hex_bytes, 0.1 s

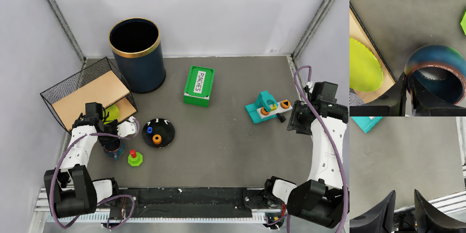R 417 778 376, 14 90 41, 94 1 -35, 30. L -291 892 398, 26 91 31, 25 25 -94, 7. Camera 965, -3 87 48, 100 3 0

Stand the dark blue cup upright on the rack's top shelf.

800800800800800800A75800800800800800800FFF
